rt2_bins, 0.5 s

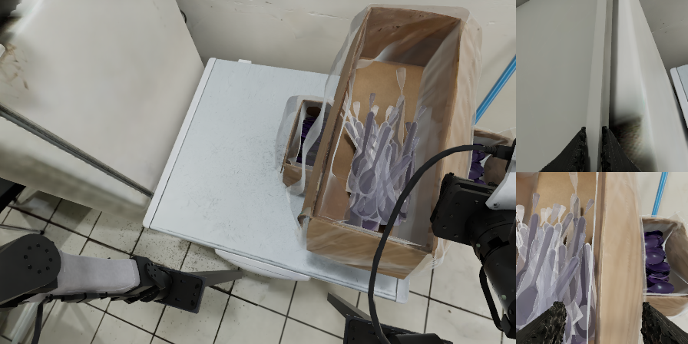R 263 -243 371, 73 -8 -68, -8 -100 3, 50. L 344 457 541, 86 20 -46, -7 -86 -51, 11. Camera 112 -32 745, 30 19 -94, 22 -97 -12

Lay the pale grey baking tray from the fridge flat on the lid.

0 128 128 128 128 128 128 119 125 116 135 145 129 127 255
